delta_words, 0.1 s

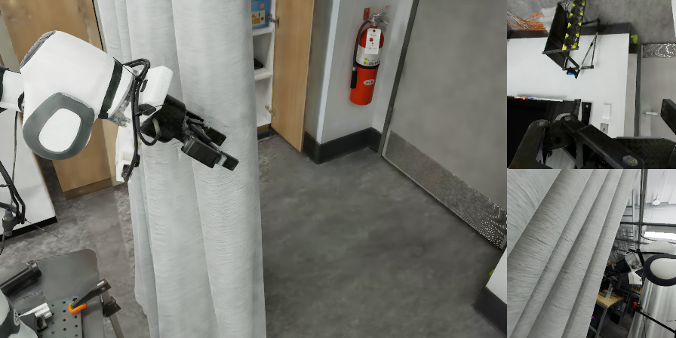R -43 486 635, 76 64 12, -28 15 95, 88. Camera 962, 0 64 77, 100 0 0

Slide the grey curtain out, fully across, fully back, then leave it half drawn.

R left 12 up 8 near 3 tipaway 1 ccw 1 tipright 1
